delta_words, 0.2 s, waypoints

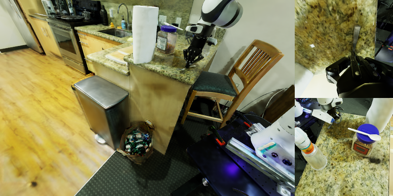R 261 300 666, -21 97 -16, 62 0 -79, 5. Camera 319, 4 65 76, 100 -6 0

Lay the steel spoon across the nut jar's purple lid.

R right 3 up 39 near 2 tipaway 0 close 5
